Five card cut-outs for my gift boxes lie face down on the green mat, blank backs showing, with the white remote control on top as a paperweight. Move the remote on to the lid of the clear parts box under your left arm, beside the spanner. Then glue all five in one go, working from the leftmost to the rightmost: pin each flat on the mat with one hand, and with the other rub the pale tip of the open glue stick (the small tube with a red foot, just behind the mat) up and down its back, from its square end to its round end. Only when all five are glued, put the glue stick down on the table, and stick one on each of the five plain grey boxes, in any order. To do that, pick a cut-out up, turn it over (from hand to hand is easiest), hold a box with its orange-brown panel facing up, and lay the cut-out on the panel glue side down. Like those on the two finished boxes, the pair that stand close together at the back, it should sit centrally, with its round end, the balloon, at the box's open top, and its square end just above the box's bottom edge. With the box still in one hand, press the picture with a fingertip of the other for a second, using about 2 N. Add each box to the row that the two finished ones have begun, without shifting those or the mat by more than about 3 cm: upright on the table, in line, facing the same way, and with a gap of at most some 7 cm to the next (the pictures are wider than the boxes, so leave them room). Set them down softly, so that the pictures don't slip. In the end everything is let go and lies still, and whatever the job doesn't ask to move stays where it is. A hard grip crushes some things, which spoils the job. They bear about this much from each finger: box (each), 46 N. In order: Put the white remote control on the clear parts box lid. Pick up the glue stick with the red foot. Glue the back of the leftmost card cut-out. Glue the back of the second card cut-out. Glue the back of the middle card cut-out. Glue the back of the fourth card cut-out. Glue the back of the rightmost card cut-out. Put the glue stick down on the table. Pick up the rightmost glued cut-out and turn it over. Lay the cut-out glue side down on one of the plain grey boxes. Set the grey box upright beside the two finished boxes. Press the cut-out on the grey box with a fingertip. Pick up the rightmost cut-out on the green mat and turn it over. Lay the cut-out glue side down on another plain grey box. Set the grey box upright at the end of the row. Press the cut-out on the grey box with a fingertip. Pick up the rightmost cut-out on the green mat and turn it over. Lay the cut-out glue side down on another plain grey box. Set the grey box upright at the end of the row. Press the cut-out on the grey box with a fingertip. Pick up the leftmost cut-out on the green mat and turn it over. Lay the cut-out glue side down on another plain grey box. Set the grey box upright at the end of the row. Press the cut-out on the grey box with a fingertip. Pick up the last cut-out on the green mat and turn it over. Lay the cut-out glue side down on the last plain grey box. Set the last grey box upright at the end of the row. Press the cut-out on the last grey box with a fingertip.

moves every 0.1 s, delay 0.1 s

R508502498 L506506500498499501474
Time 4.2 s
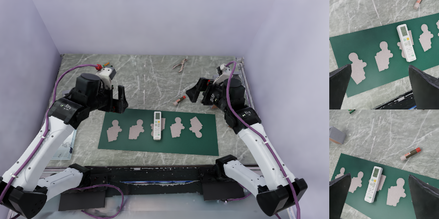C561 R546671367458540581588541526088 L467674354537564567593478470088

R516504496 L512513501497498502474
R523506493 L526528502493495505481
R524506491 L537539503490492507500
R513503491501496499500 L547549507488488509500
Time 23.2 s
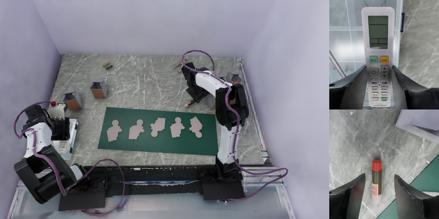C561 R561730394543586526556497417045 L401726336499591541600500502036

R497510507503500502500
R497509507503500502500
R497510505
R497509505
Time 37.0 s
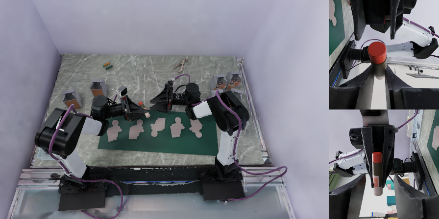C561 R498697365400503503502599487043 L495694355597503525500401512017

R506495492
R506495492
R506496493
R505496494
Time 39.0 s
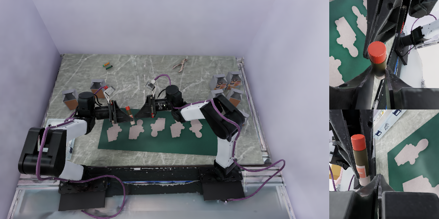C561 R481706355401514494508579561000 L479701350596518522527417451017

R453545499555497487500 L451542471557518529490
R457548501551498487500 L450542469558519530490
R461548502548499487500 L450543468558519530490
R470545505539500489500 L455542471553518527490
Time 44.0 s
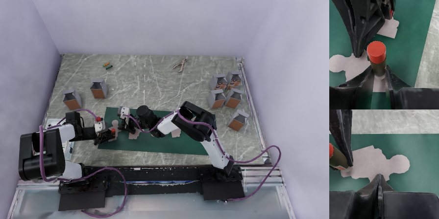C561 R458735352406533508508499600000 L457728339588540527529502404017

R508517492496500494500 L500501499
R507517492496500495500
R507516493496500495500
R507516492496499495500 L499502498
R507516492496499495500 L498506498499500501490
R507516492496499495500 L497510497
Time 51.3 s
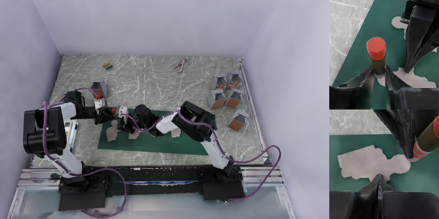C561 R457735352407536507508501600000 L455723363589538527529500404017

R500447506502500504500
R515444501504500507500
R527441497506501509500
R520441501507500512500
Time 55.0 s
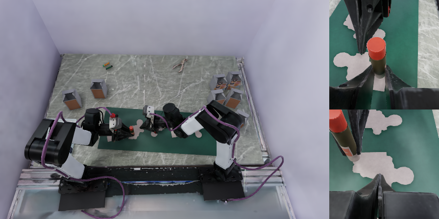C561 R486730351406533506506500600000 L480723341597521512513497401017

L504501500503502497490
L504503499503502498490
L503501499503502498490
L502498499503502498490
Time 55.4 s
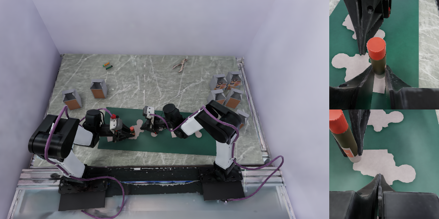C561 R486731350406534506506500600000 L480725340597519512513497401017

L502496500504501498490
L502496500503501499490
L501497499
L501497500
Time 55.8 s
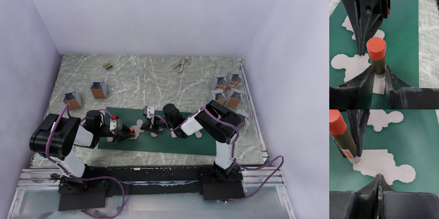C561 R486731350406534506506500600000 L481725340597519512513499401017

L501497500
L501497500
L501497500
L501498500
L500498501
hold
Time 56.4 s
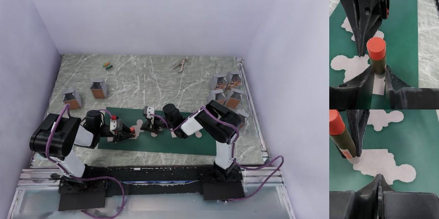C561 R487731350406534506506500600000 L481725340598518512512499401017

hold
hold
hold
hold
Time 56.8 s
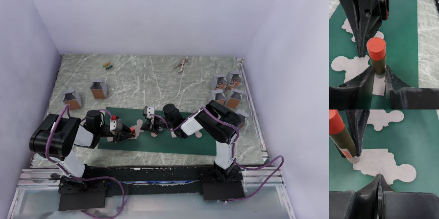C561 R487731350406534506506500600000 L481724340598518511512500401017

hold
R500506502 L500502501
R500512503 L500504501
R500515503501501500500 L500505501
R501518501500501499500 L500507501
R502517500499501498500 L500510500
R502514501499501498500 L500511500
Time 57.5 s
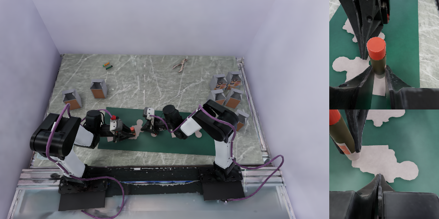C561 R487734350407535506506501600000 L481725340598518512512501401017

R502513501 L500510499500500499490
R502515500499501498500 L500509499
R502514500499501498500 L501509499
R503514499498501497500 L500509499
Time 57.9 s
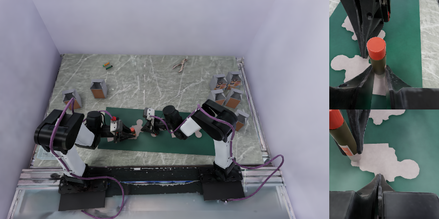C561 R487735350407535506507500600000 L481727341598517512511502401017

R503514499498501497500 L500508499
R503514499498501497500 L500506498
R503514499498501497500 L500505497
R503514499498501497500 L500504497497500500490
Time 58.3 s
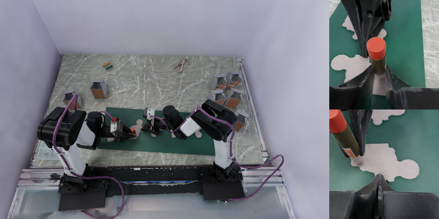C561 R487735350406535506507500600000 L481728341598516512511504401017

R503514499498501497500 L500505496496500500490
R504513498497501496500 L500505496496500500490
R505513498497501496500 L500505496496500500490
R505513498497501496500 L500504497
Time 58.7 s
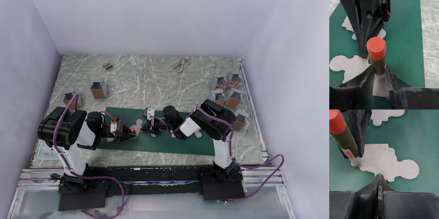C561 R487735350406534506506499600000 L481728341598516512511503401017

R505513498497501496500
R505513497497501496500
R505513497497501496500
R505513497497501496500
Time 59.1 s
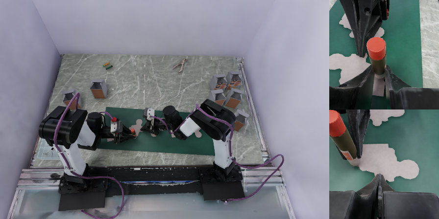C561 R486735351406533506506499600000 L481729340598517511511501401017

R505513497497501496500 L498505499499500501490
R505513497496501495500 L496511499498499502490
R505513497496501495500 L497512504
R505513498496501495500 L498512510
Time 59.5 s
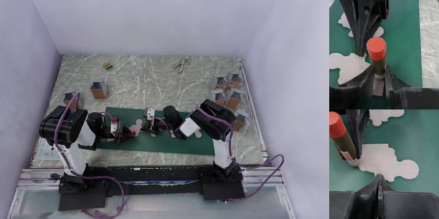C561 R486735351406533507506499600000 L481730340598517511511500401017

R505513498496501495500 L500508521
R505513497496501495500 L501507532501497503490
R505513497496501495500 L500507540501495504490
R505513497496501495500 L500509544501494504490
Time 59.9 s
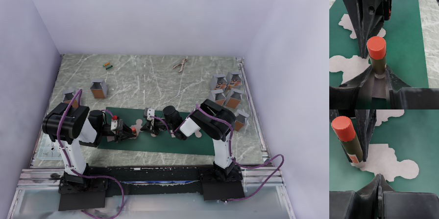C561 R486735351406533507507499600000 L482730344599515508508499400017

R505513497496501495500 L501510542500495504490
R505513497496501495500 L503512541500495504490
R505513497496501495500 L506513540499494504490
R505513498496501495500 L510515541499493505490
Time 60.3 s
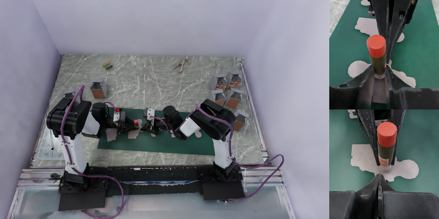C561 R486735351406533507507499600000 L484730353599513506506500400017

R505513498496501495500 L509516538499492505490
R505513497496501495500 L507518536499491506490
R505513497496501495500 L499519522498490506490
R505513497496501495500 L494518512498490507490
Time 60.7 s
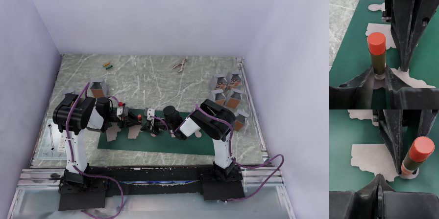C561 R486735351406533507507499600000 L487730360599511503503501400017

R505513498496501495500 L488516500497489508490
R505513498496501495500 L483516490496490508490
R505513497496501495500 L480515482495490507490
R505513497496501495500 L480517475493493506490
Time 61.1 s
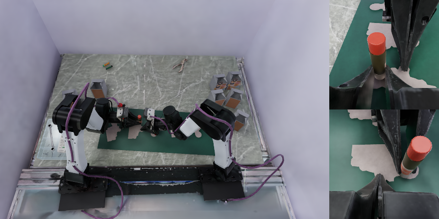C561 R486735351406533507507499600000 L486730359599512506506504400017

R505513497496501495500 L476519474492494505490
R505513498496501495500 L473518473492495505490
R505513498496501495500 L470517468491494505490
R505513498496501495500 L469517458491495505490
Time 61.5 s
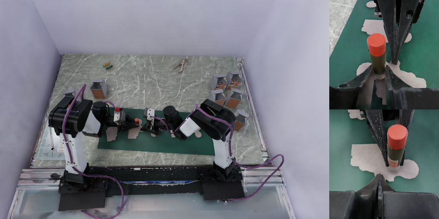C561 R486735351406533507507499600000 L484730355599513508507507400017

R505513497496501495500 L479514456490496504490
R505513497496501495500 L489516456490499504490
R505513497496501495500 L493515459488499503490
R505513498496501495500 L493514464488498503490
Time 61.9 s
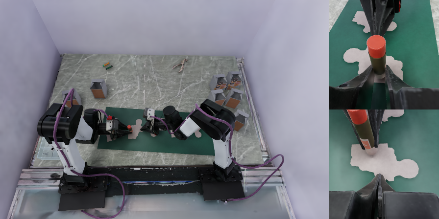C561 R486735351406533506506499600000 L476730345598514512510510401017

R505513498496501495500 L498513477487498503490
R505513498496501495500 L502513488487498503490
R505513497496501495500 L508514502488497503490
R505513497496501495500 L513514511489497503490
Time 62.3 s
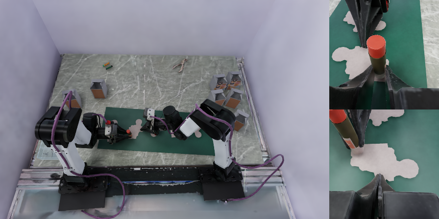C561 R486735351406533506506499600000 L476730340598514511510508401017

R505513497496501495500 L511513522491497504490
R505513498496501495500 L508510532492495505490
R505513497496501495500 L503509539494492506490
R505513497496501495500 L501509542495492506490
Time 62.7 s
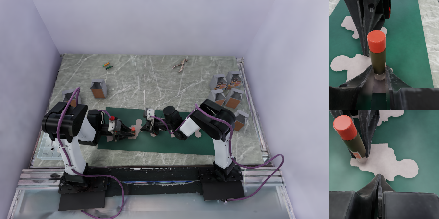C561 R486735351406533507506499600000 L480730344599512506506504400017

R505513497496501495500 L504511540496492506490
R505513498496501495500 L508510539496493505490
R505513498496501495500 L513509536496494505490
R505513497496501495500 L515511536496494505490
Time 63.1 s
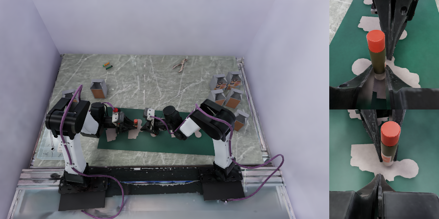C561 R486735351406533507506499600000 L483731354599514507507503400017

R505513497496501495500 L511512534496493505490
R505513497496501495500 L506514530496492505490
R505513498496501495500 L501502521496493504490
R506513498496501495500 L500490517498493504490
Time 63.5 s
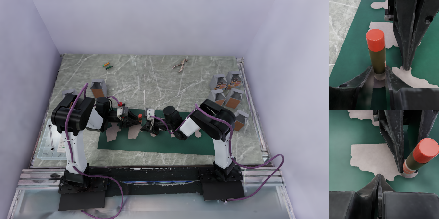C561 R486735351406533507507499600000 L487731360599513506505502400017

R505513498496501495500 L499478514499493504490
R505513497496501495500 L499468513500494504490
R505513497496501495500 L499470512501495503490
R505513497496501495500 L500482511501496502490
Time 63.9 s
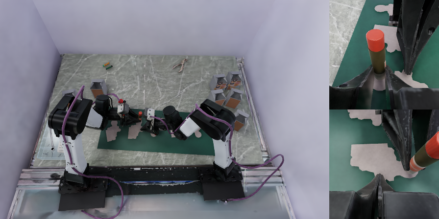C561 R486735351406533507507499600000 L487726362599515508508500400017

R505513497496501495500 L500497510500496502490
R505513497496501495500 L499504509499496502490
R505513497496501495500 L500500500500500500490
R505513498496501495500 L500500500
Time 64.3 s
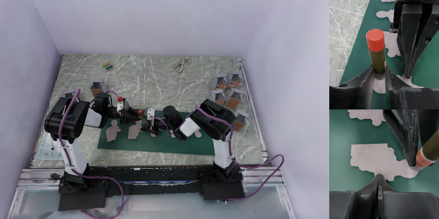C561 R486735351406533507507499600000 L487723362599515508508501400017

R505513498496501495500
R505513497496501495500
R505513497496501495500
R505513497496501495500
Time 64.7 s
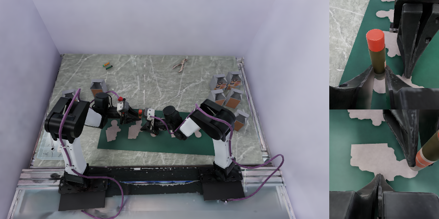C561 R486735351406533507507499600000 L487723362599515508508500400017

R506513498496501495500
R505513498496501495500
R505513497496501495500
R505513497496501495500
R505513497496501495500
R505513498496501495500
R499499500498501498500
R493485502500500500500
R493484502
R491476504
R489467504
R503463502502500503500
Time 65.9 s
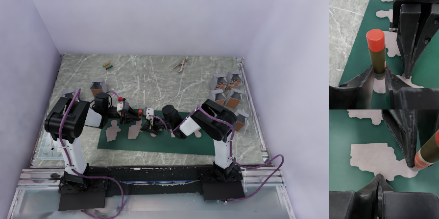C561 R486735351407537507507501600000 L487723362599515508508500400017

R517459500503500505500
R526458499504499506500
R520465499505498507500
R507471500505497507500
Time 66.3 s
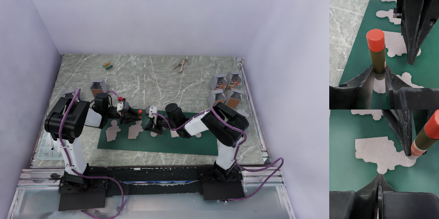C561 R491731350409540508510502599000 L487723362599515508508500400017

R497477498505495507500
R495479498504495507500
R494477499505495507500
R493477499505496508500
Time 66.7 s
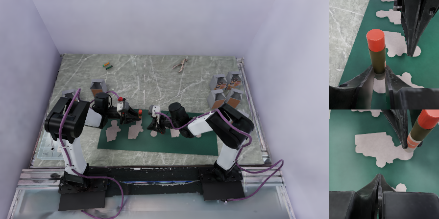C561 R495729350409540509511503599000 L487723362599515508508500400017

R504478504505496507500 L507495501500501500490
R514482509504498506500 L515490502500502500490
R528490514503499504500 L528485504500504501490
R537499514 L537482509500504501490
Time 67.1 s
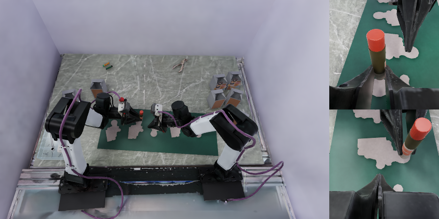C561 R497725351407535508509500600000 L489723361599515505505501400017

R537504510 L538482514500502502490
R531508506500497500500 L539490515498501503490
R523510502500496500500 L537499515497500503490
R518511499500496499500 L535504515496500503490
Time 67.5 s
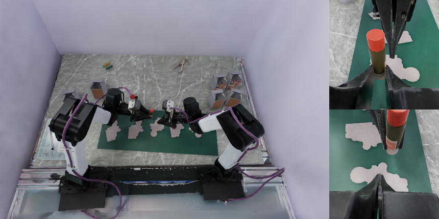C561 R508725357407534511511499599000 L502716361599514497496505400017

R514511498499496499500 L528512513494499504490
R509513497498497499500 L521518512494498504490
R505513496498497499500 L516518512494497504490
R502515495497498499500 L513518512495497503490
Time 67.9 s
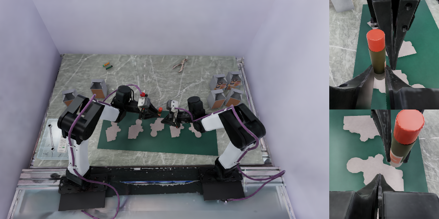C561 R512726358406533509509497600000 L511717363599515493492505400017

R501514496497498499500 L512518511496497503490
R501512498 L510515511497497503490
R501509499 L509513511498497502490
R500507500 L507512511498497502490
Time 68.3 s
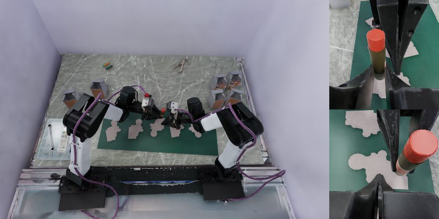C561 R513729357406535507507499600000 L514720363598516492491503400017

R500506500 L506515511498497502490
R500505500 L505516510498497502490
R500505499 L504513510499496501490
R500505499 L503509510499496501490
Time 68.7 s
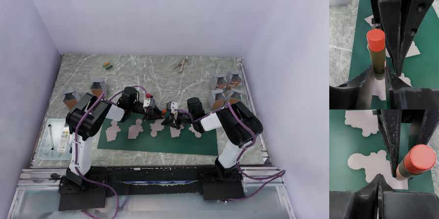C561 R513729357406534507507498600000 L515722363598517491491502400017

R501505499 L503506511500496501490
R501503500 L502506510499497501490
L502506509499497501490
L502506509499497501490
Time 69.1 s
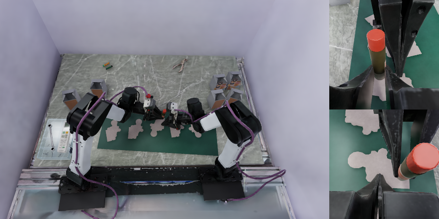C561 R513731357406535506507500600000 L516723364598517492491502400017

L502506508499497501490
L501504506
L501501504
L500499502
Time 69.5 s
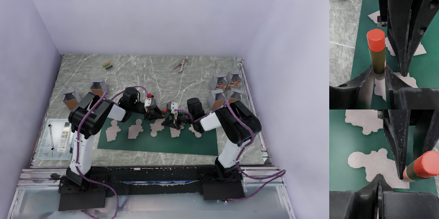C561 R513731357406534506507500600000 L516724366598518494494501400017

hold
hold
hold
R500507500 L500502499
R499513500 L500504499
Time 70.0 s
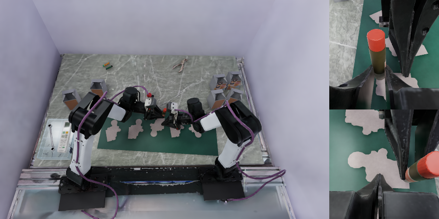C561 R513731357406534506507500600000 L516724366598518494494501400017

R500515500 L500505499
R501513498499501499500 L499508499
R502508498 L499509498
R502508498499502499500 L499509498
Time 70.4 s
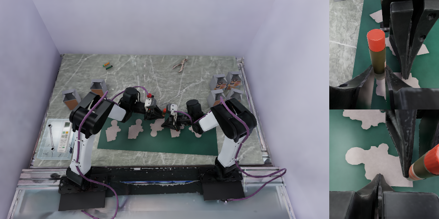C561 R513735356406535506506500600000 L516725366598518494494501400017

R503511497498502498500 L499509498
R504511497497502497500 L499508498
R504511497496502497500 L498509498
R504511496496502497500 L498509497
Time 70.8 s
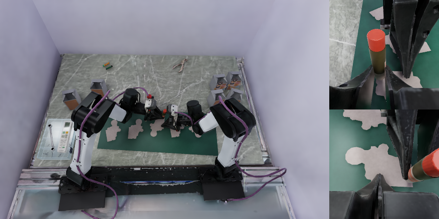C561 R513735356406533506506499600000 L516727366598518495494502400017

R504511496496502496500 L498507497
R504511497496502496500 L498506497
R504511496496503496500 L498504497
R504511496496503496500 L498504497
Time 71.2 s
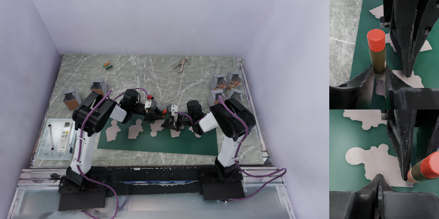C561 R513735356406533506506499600000 L516728366598518495494502400017

R504511497496502496500 L498504497
R504510497496502496500 L498504497
R504510497496502496500 L498504497
R504510496496502497500 L498504497
R504510496496502496500 L498503497
R504510497496502496500 L498503497
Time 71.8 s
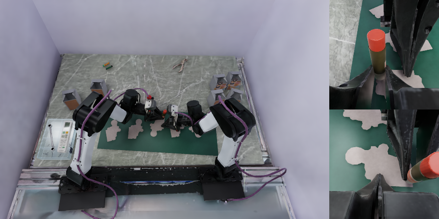C561 R513735356406533506506498600000 L516729366598518495494502400017

R504510496495502496500 L499502498
R504510497496502496500
R504510497496502496500
R504510497496502496500
R504510497496502496500 L498503499499500501490
R504510497496502496500 L497508498498500501490
R504510497496502496500 L496512498497500502490
R504510497496502496500 L496516497496500502490
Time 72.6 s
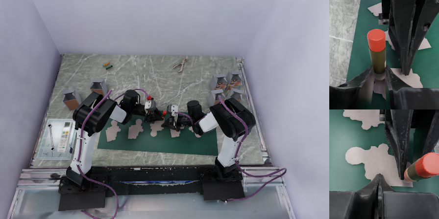C561 R513735356406533506506498600000 L516730366598518494494501400017

R504510497496502496500 L493514493497500502490
R504510497496502496500 L489514489497500502490
R504510497496502496500 L482514481495499503490
R504510497496502496500 L476514473494500503490
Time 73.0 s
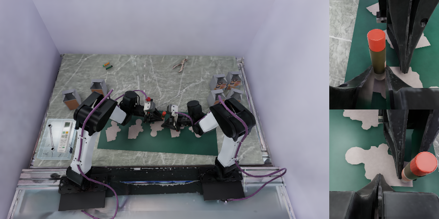C561 R513735356406533506506498600000 L515731365598517494493504400017

R504510497496502496500 L476515465492500504490
R504510497496502496500 L480515459490501504490
R504510497496502496500 L485516454489502504490
R504510497496502496500 L487515452488502505490
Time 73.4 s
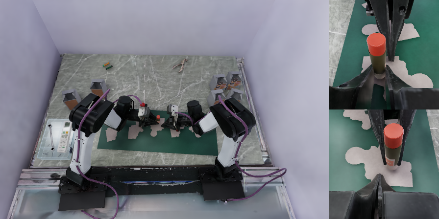C561 R513735356406533506506498600000 L510731359599516497496508400017

R504510497496502496500 L488515449487502505490
R504510497496502496500 L488515441486502506490
R504510497496502496500 L487513439486502506490
R504510497496502496500 L493509452486502506490
